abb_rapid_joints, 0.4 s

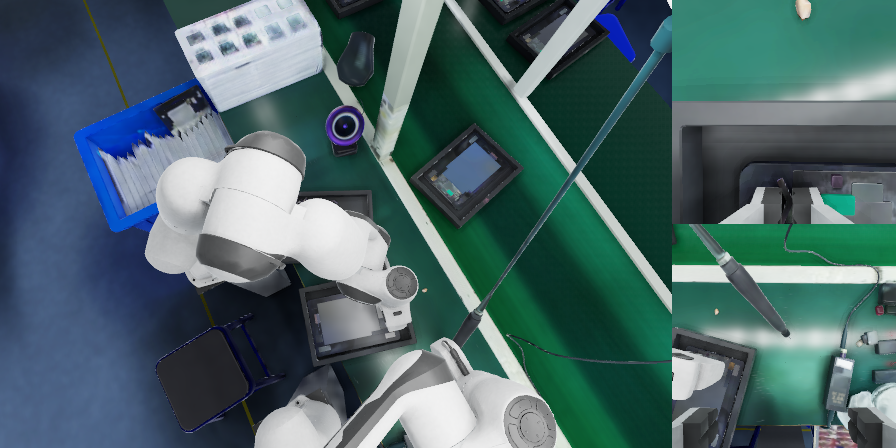R joints 0 -38 0 -158 -1 121 45, 334 -283 308, 2 -1 -100, 1 -100 1, 78. L joints -46 25 0 -140 -2 165 16, 335 -57 30, -1 -1 -100, -26 -97 1, 6. Camera 174 -65 1072, 13 24 -96, 89 -46 0
T_ROB_R: MoveAbsJ [0.1,-38.4,-0.1,-158.2,-1.1,120.8,44.7], vmax, fine, tool0;
T_ROB_R: g_MoveTo 78.0;
T_ROB_L: MoveAbsJ [-45.9,24.9,0.4,-140.0,-1.7,164.8,16.4], vmax, fine, tool0;
T_ROB_L: g_MoveTo 6.0;

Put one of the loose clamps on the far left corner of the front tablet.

T_ROB_L: MoveAbsJ [-45.9,25.0,0.4,-139.7,-1.4,164.8,16.1], vmax, fine, tool0;
T_ROB_L: g_MoveTo 19.7;
